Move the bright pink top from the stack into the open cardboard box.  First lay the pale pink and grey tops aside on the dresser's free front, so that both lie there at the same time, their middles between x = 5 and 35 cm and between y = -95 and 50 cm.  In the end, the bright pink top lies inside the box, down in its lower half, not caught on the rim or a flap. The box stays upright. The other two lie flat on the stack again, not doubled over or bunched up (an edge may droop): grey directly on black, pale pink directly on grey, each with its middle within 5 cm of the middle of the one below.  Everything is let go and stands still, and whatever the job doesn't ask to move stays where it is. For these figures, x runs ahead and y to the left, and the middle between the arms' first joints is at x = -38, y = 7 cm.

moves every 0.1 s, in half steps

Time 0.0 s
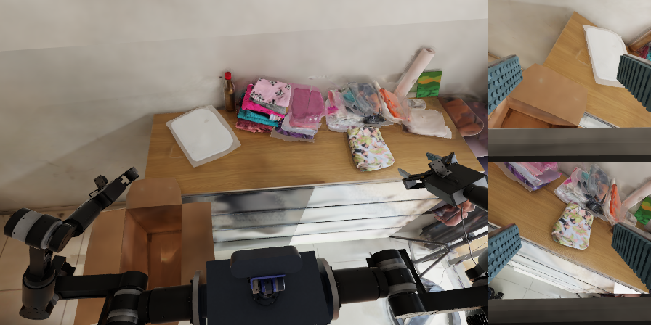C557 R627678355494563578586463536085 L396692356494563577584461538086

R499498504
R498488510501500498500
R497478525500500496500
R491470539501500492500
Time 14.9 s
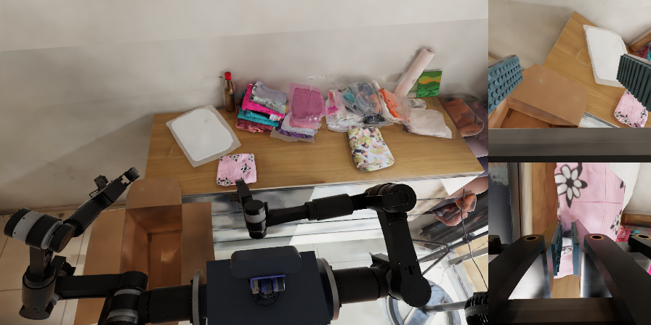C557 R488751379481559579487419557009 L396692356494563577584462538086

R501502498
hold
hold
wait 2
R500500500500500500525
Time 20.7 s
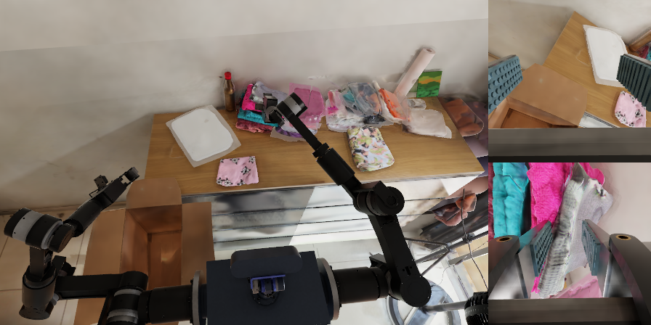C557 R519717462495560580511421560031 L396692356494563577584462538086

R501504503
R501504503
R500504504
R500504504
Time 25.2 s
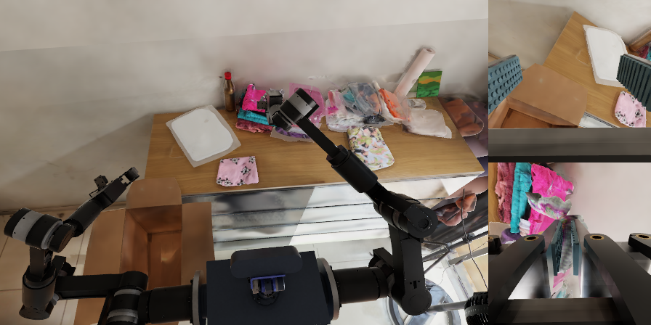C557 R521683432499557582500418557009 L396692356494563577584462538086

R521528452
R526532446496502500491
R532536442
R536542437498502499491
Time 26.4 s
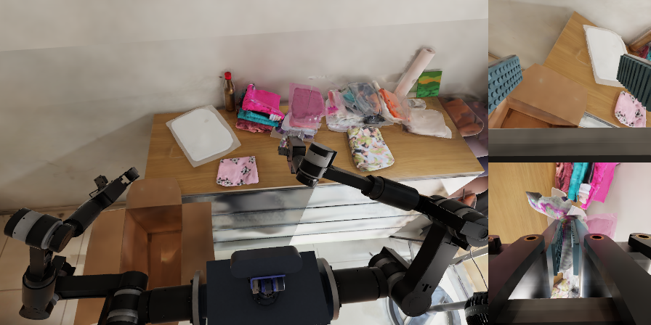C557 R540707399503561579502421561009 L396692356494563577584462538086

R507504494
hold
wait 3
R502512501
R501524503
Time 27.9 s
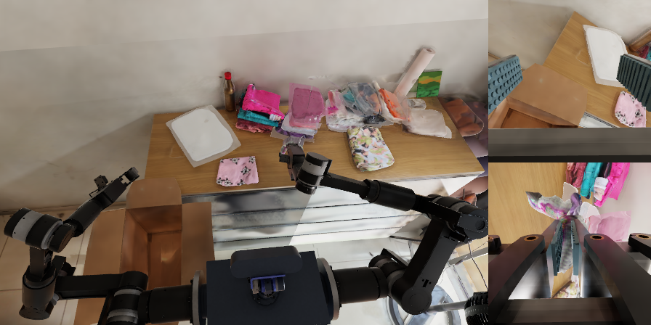C557 R542720400504561580502420560009 L396692356494563577584462538086

R500530504
R502528505
R502528505
R502530505
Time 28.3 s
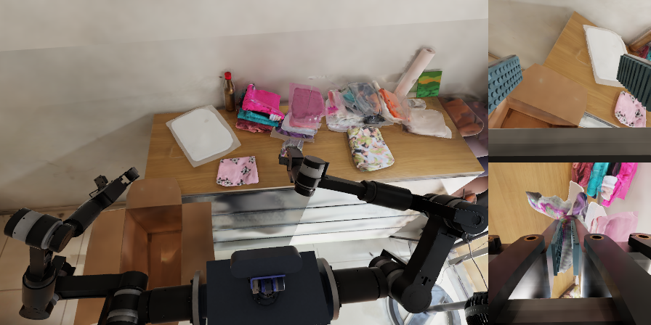C557 R542725401504560580502420560009 L396692356494563577584462538086

R501530503
R501526503
R501526503
R500528500
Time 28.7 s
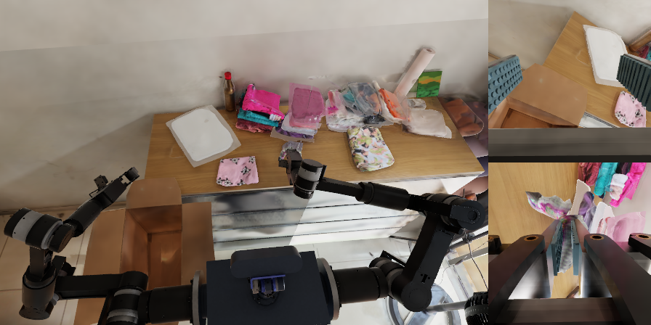C557 R542731402504560580502420560009 L396692356494563577584462538086

R501530498
R501530498
R500530500
R498530499
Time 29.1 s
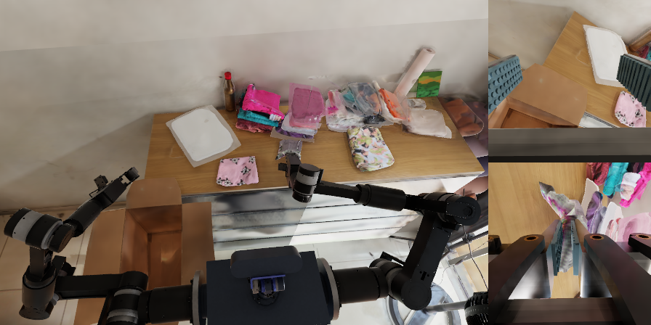C557 R542737401504560580502420560009 L396692356494563577584462538086

R499530497
R499526497
R497520490
R495516481
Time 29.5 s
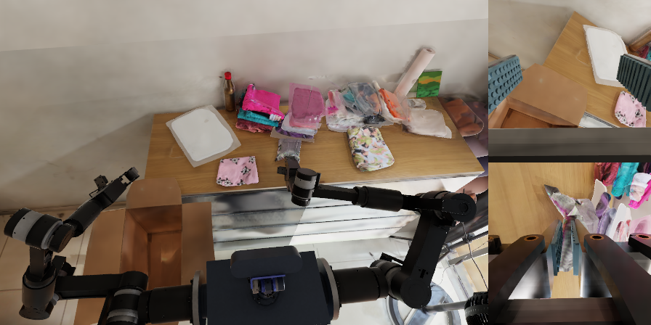C557 R542742400503560580503420560009 L396692356494563577584462538086

R492516477
R492516477
R492516476
R492516476
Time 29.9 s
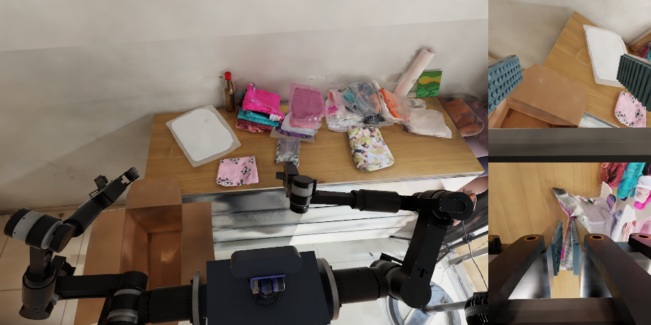C557 R540744396503560580503420560009 L396692356494563577584462538086

R492516477
R493514480
R493512480
R493510480
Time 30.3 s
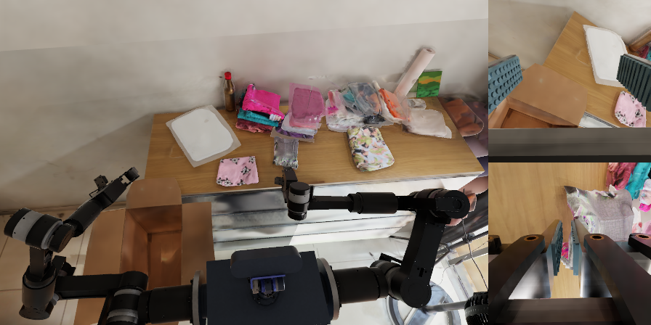C557 R539747392503560580503420560009 L396692356494563577584462538086

R494510483
R495508485
R495508485
R494508487
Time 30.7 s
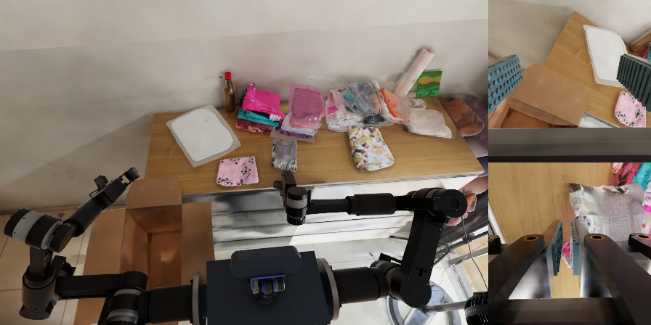C557 R538748388503560580503420560009 L396692356494563577584462538086

R496506488
R495506490
R497506490
R497504490
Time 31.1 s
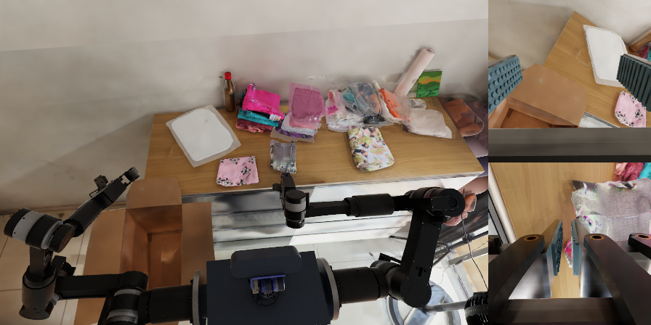C557 R537750386503560580503420560009 L396692356494563577584462538086

R497504492
R498504495
R498504495
R498504493
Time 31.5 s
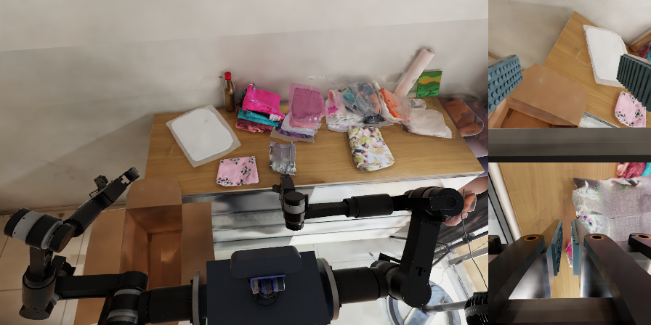C557 R536750385503560580503420560009 L396692356494563577584462538086

R498502493
R498502495
R498504495
R500504496
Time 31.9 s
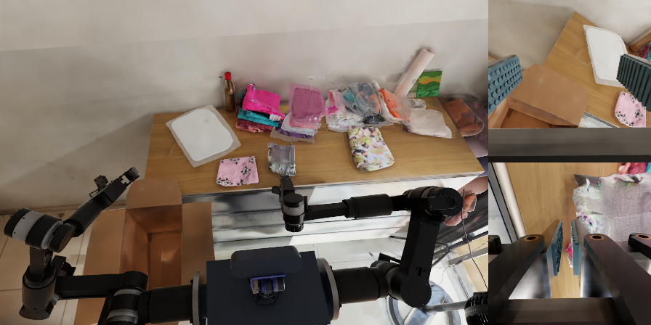C557 R536751384503560580502420560009 L396692356494563577584462538086

R500502496
R498502495
R498502495
R499502497
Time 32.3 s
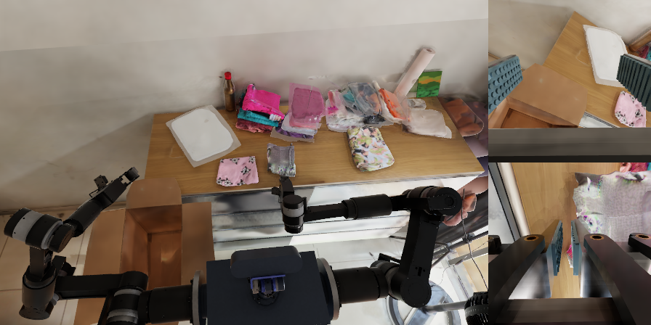C557 R536751383503560580502420560009 L396692356494563577584462538086

R499502497
R500504496
R500502496
hold
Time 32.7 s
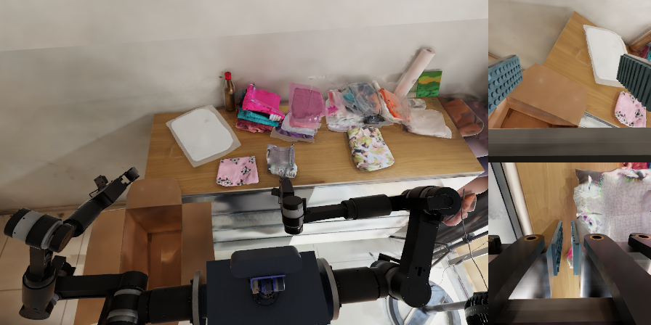C557 R536752383503560580502420560009 L396692356494563577584462538086

hold
hold
hold
R500502500500502500525
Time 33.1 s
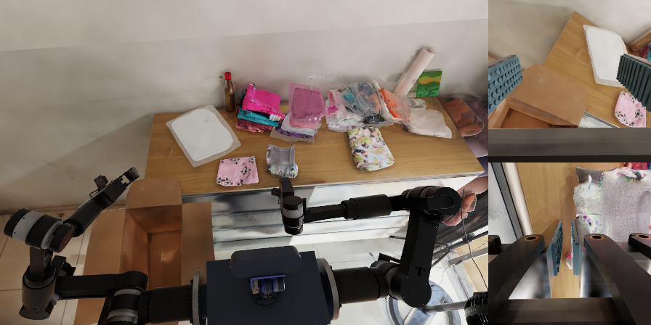C557 R536752382503560580502420560009 L396692356494563577584462538086

R500500500500502500525
R498500499500500500523
R500500500502500501508
hold
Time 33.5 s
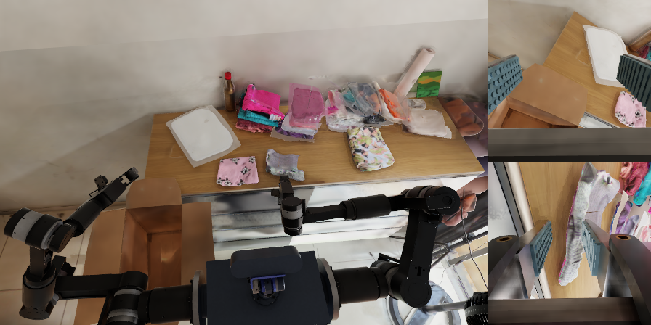C557 R535752382504560580503420560031 L396692356494563577584462538086

hold
hold
hold
hold
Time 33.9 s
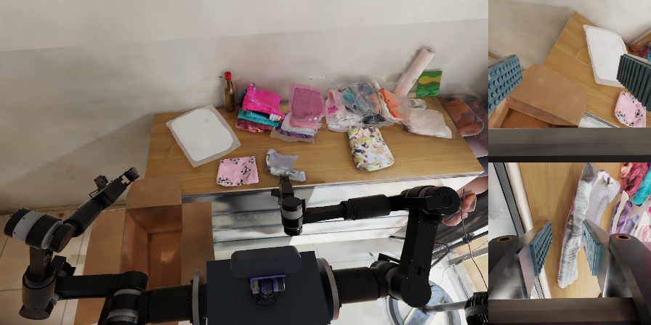C557 R536752382504560580503420560031 L396692356494563577584462538086

R499470476
R498440450
R498456467
R499484491
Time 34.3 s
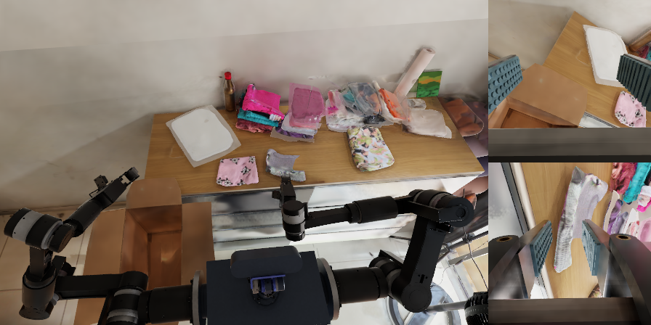C557 R536744376504560580503420560031 L396692356494563577584462538086

hold
hold
L504498506
L513492520500500494500
L530484540501500486500
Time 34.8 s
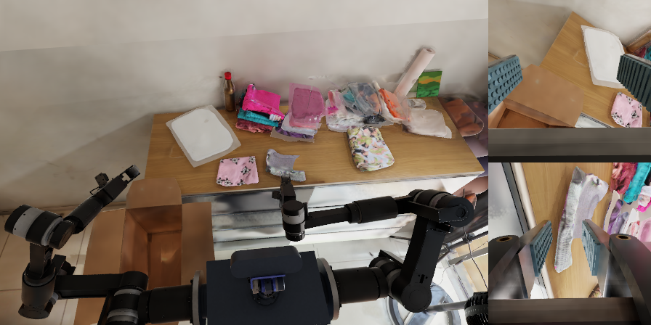C557 R536744376504560580503420560031 L398690359496563577583458538086

L547478561500500478500
L565474581499498474500
L583474599497498469500
L601478615495498464500
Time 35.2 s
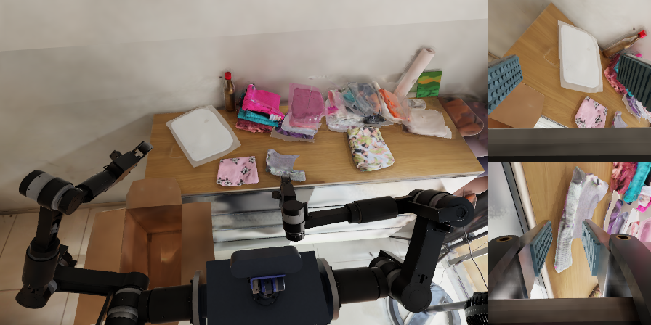C557 R536744376504560580503420560031 L413685377509563577571442540086

L615486627495496459500
L633498636492496454500
L646510641490494449500
L656522643488492448500
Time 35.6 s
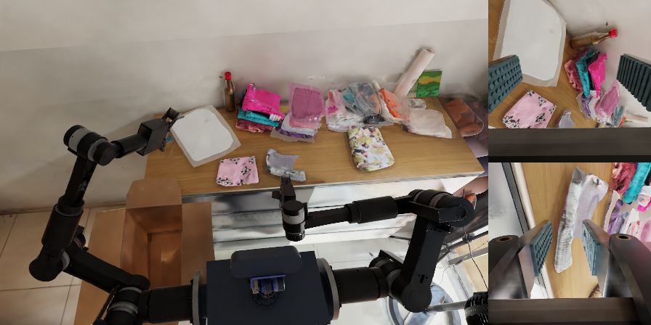C557 R536744376504560580503420560031 L441684406528561574543423546086

L664538640486492447500
L667552632483490444500
L665564621481488445500
L662570607482488448500
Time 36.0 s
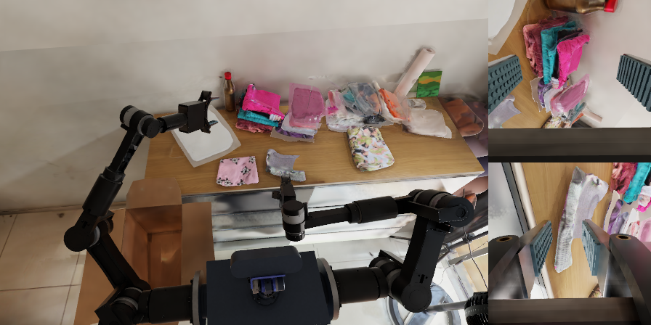C557 R536744376504560580503420560031 L475694433546554571505419558086

L653574592481488450500
L638576576480488453500
L623572559482488459500
L605566544484490464500
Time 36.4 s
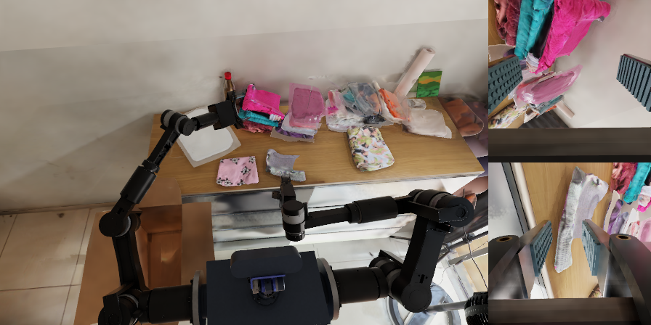C557 R536744376504560580503420560031 L502709448556546569473431567086

L583556528488492471500
L559540519491494479500
L534522511494496489500
L513510505
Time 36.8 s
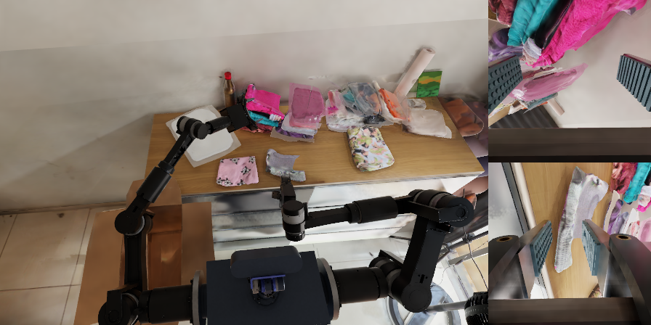C557 R536744376504560580503420560031 L513716452559543568462440570086

L504502500
hold
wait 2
L502506507500500500460
L504510512500500500460
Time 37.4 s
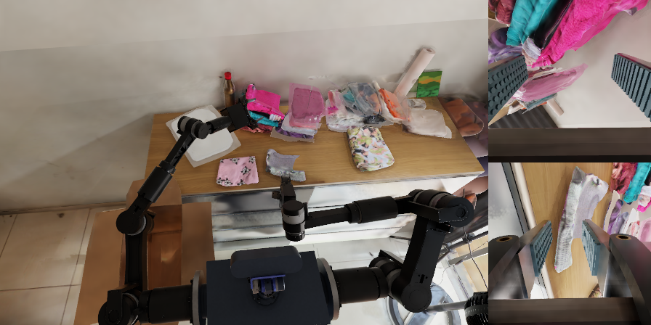C557 R536744376504560580503420560031 L513716453559543568462440570068

L506512513500500500460
L506510511501500498480
L506508511
L505508510500500500506
